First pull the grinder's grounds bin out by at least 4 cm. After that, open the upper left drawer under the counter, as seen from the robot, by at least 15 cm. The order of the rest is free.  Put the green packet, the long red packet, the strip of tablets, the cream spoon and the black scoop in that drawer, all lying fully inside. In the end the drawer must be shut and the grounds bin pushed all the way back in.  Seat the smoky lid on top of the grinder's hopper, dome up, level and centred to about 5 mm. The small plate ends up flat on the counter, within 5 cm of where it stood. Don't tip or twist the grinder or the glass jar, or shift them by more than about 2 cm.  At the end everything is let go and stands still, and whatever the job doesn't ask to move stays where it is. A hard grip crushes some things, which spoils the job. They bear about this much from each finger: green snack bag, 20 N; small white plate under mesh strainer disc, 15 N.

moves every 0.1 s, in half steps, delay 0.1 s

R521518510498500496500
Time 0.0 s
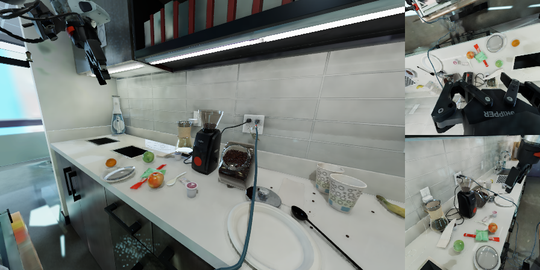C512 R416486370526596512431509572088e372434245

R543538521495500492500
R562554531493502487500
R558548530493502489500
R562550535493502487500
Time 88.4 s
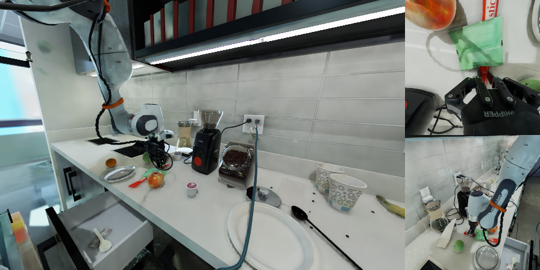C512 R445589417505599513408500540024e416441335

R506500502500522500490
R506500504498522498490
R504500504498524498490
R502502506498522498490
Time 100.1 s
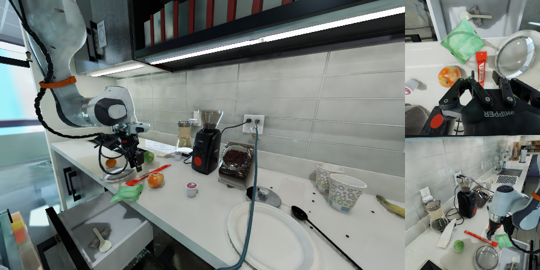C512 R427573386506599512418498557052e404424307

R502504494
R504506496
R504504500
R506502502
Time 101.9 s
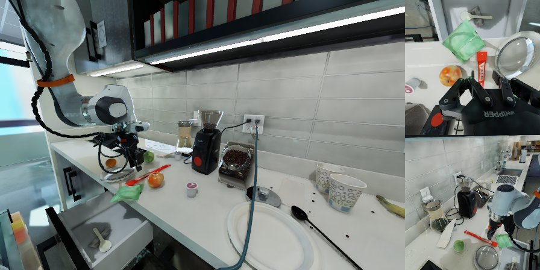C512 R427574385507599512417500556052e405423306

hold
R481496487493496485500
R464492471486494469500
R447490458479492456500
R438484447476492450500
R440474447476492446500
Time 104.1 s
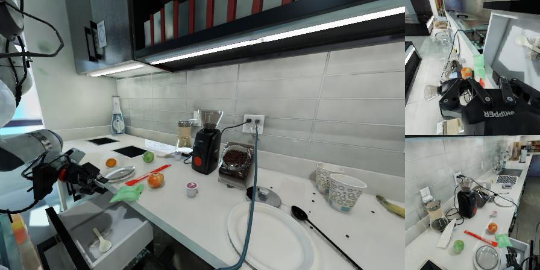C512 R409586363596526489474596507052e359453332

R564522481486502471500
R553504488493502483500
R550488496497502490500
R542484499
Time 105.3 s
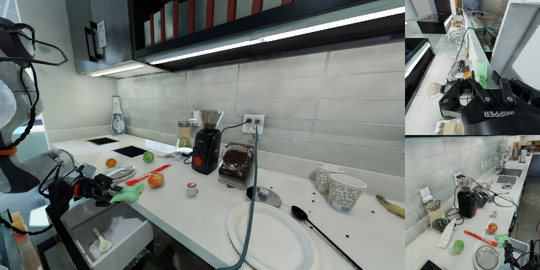C512 R424590361599512489488599503052e355465338

R523492490
R519492491
R515492493
R512492495
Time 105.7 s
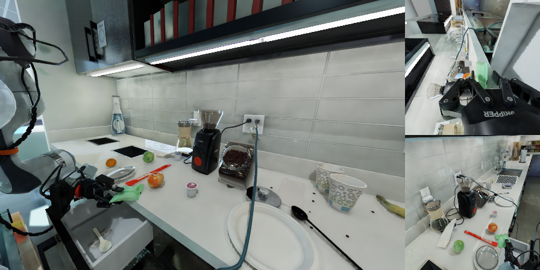C512 R426590360599512489488599503052e355465338

R512492495
R512492495
R512490497
R508490499
R504490500
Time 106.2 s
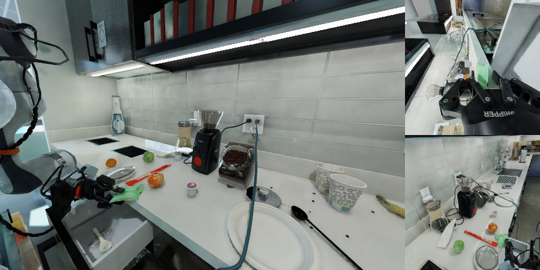C512 R427590359598512488488599502052e356465338

R500492502
R498492504
R498494504
R498496504
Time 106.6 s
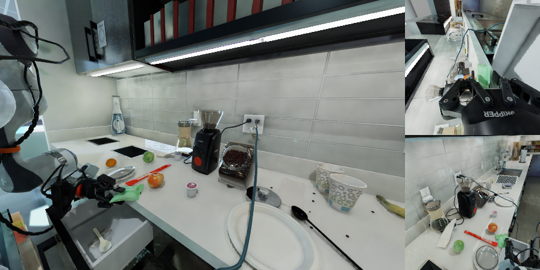C512 R428589359598514487487599502052e357464338

R498498504
R498498504
R498500504
R498500504
R498500504
R498500504
R498500504
R498500504
R498500504
R498500504
R496494504498500500474
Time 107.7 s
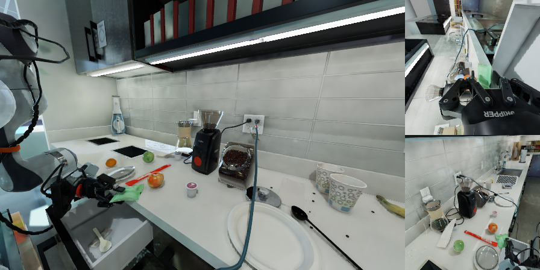C512 R428589359598514487486599502052e357463338

R494488504498500500474
R494484504500500500476
R496476504500502498486
R496472502500502498495
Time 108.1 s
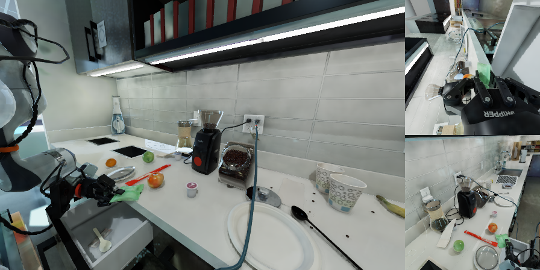C512 R426589359598514488486599501026e357463338

R498468502
R498468502500502498490
R498468500500502498490
R500468500500502498492
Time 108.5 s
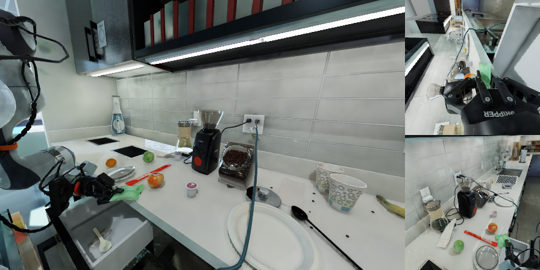C512 R425587360598514488486599501016e357461337

R502468498
R502474496
R501486486
R494480475
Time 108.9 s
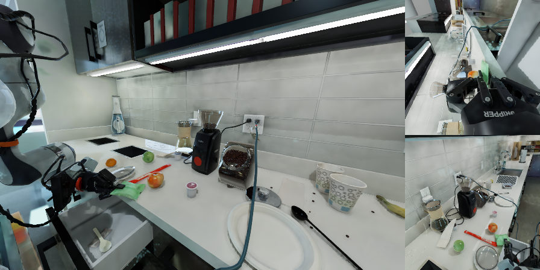C512 R426583363599513489487599502016e358459336

R488470467
R485458463
R479452458
R483462457
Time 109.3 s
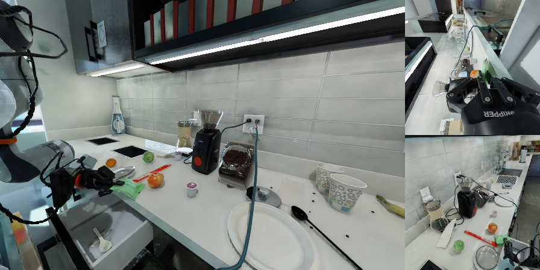C512 R424579363599512490488599503016e359456334

R487476457498506504500
R493490457498506504500
R497496460496506504500
R497500462496506502500
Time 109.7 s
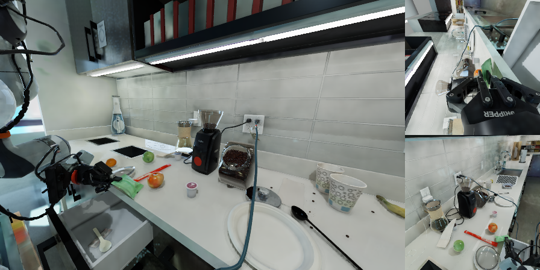C512 R423575362599513491487599503016e360453332

R497502464496506502500
R495504466498506502500
R494504475498506502500
R495502486
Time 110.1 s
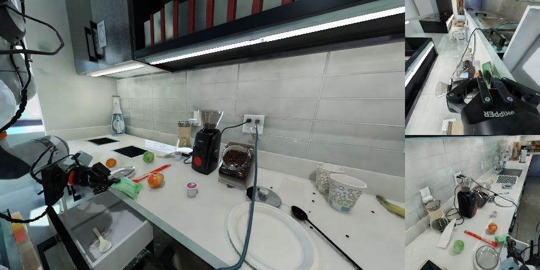C512 R423576358599512489488599501016e359452331

R498502496
hold
hold
hold
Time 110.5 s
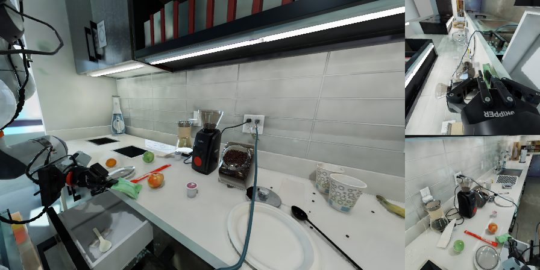C512 R423575357598513487487599501016e359452331

hold
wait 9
R500512502500500500506
R500524504502500500506
R502534504502500500506
